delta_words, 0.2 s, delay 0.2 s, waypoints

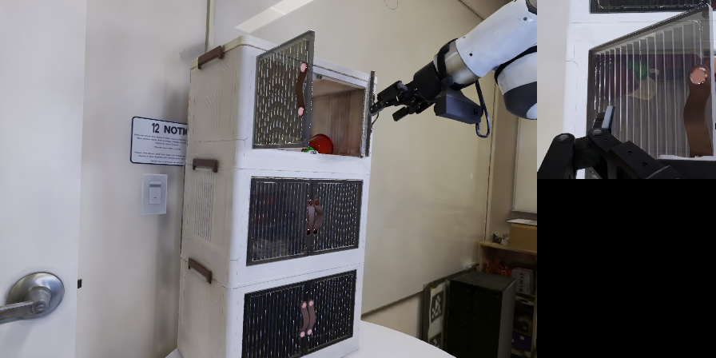R 269 -140 808, -49 42 76, -84 -1 -54, 87. Camera 540, 0 3 100, 100 -5 0

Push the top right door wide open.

R right 90 away 20 cw 7 tipright 1 open 1
